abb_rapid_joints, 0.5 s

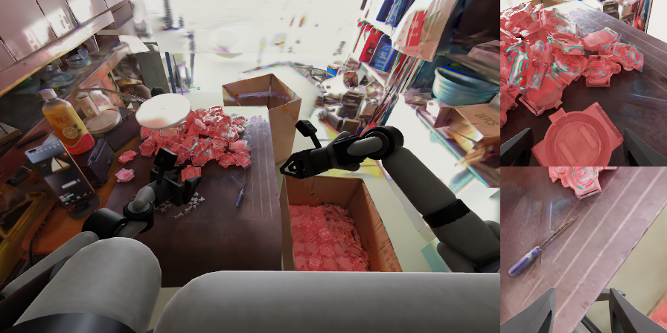R joints -8 36 -15 -125 58 68 -5, 492 -49 472, 32 66 -68, 59 -70 -40, 37. L joints 33 68 14 -134 44 5 -10, 485 228 455, 83 -47 -31, -51 -86 -7, 66. Torso joints 455. Base. Camera 62 57 928, 69 0 -72, 1 -100 1
T_ROB_R: MoveAbsJ [-7.9,36.2,-15.0,-125.0,57.9,67.5,-4.7], vmax, fine, tool0;
T_ROB_R: g_MoveTo 36.8;
T_ROB_L: MoveAbsJ [33.4,68.2,14.5,-133.5,44.3,4.6,-9.5], vmax, fine, tool0;
T_ROB_L: g_MoveTo 65.9;
Set_torso [455.4];
Set_base [0.0,0.0,0.0];

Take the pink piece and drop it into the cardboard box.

T_ROB_R: MoveAbsJ [-10.1,30.3,-19.1,-122.3,59.1,67.9,-7.8], vmax, fine, tool0;
T_ROB_R: g_MoveTo 38.0;
T_ROB_L: MoveAbsJ [33.2,63.7,7.1,-133.8,35.1,-4.5,-11.0], vmax, fine, tool0;
T_ROB_L: g_MoveTo 30.4;
Set_base [-0.2,0.0,0.0];
